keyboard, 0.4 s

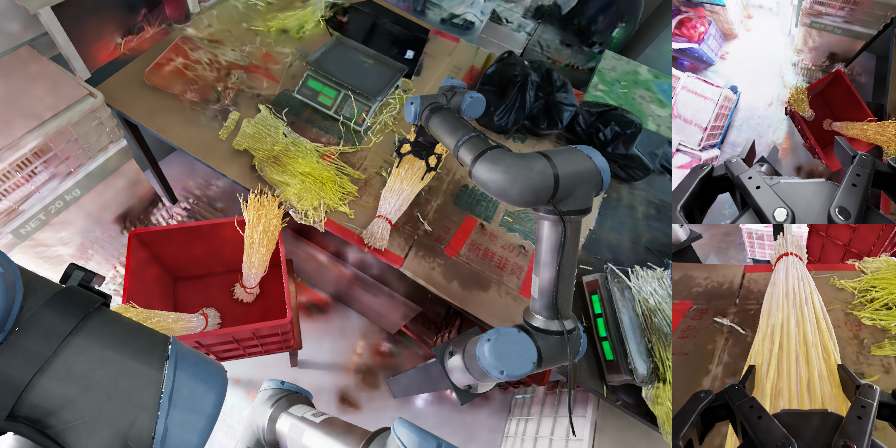R 343 999 727, -32 73 -60, -88 0 47, 88. L -280 474 82, -33 94 12, 32 -1 95, 88. Camera 1060, 8 88 46, 100 -9 0

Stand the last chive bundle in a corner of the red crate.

R> a2 f3 s3
